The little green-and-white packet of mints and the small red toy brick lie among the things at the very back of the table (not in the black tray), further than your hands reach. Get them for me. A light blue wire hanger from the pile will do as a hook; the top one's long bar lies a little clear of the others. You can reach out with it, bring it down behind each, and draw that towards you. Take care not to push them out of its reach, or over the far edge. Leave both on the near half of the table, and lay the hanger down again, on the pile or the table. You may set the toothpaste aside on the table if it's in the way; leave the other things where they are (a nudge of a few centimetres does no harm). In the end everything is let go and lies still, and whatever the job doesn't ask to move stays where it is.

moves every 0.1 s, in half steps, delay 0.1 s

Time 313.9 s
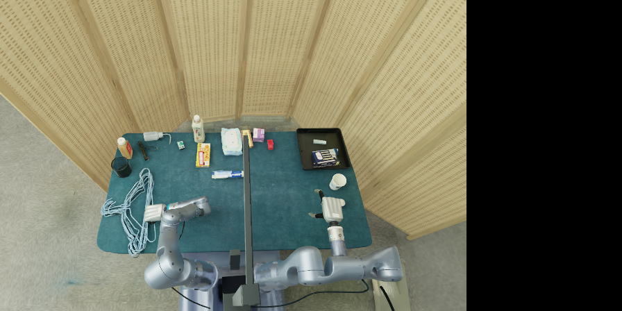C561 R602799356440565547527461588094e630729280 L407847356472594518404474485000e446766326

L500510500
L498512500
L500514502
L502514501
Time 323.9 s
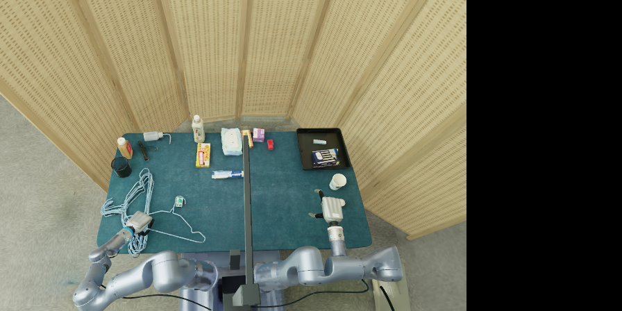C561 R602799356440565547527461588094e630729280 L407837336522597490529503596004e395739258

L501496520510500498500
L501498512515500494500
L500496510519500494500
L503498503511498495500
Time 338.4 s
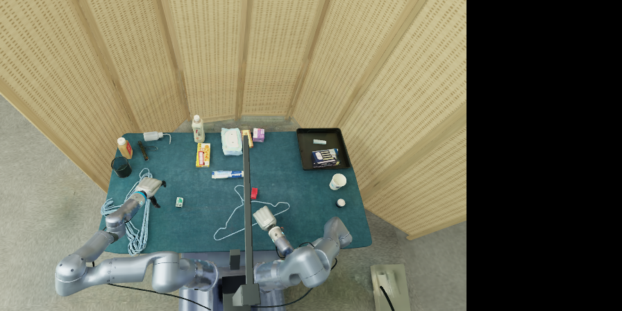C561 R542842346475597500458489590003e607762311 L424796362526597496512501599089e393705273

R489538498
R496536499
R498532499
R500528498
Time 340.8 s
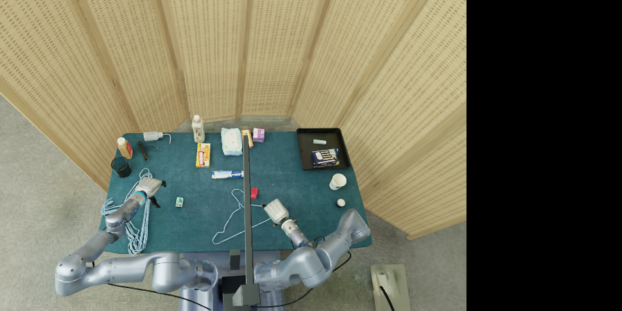C561 R555827350474597500457488589089e617742313 L424796362526597496512501599089e393705273

hold
hold
hold
hold
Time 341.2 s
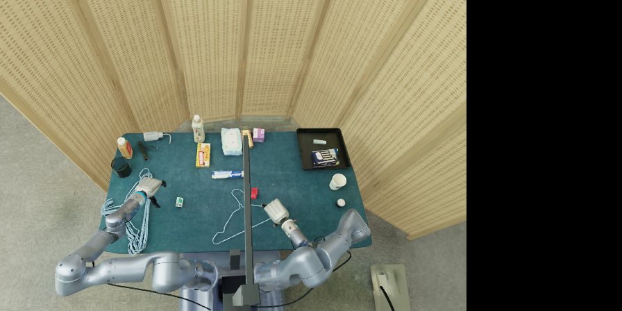C561 R555827350474597500457488589089e617742313 L424796362526597496512501599089e393705273

hold
hold
hold
hold
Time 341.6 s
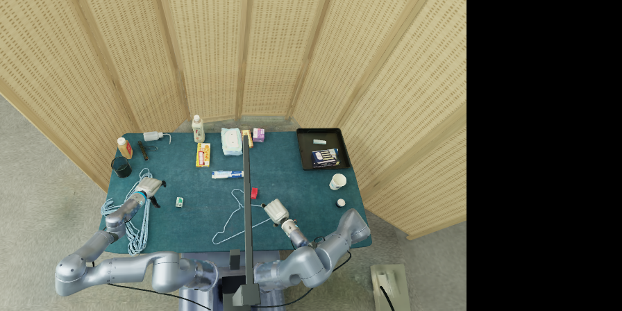C561 R555827350474597500457488589089e617742313 L424796362526597496512501599089e393705273

hold
hold
hold
hold
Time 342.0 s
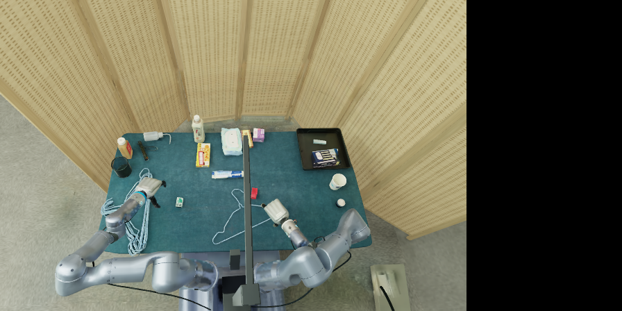C561 R555827350474597500457488589089e617742313 L424796362526597496512501599089e393705273

done
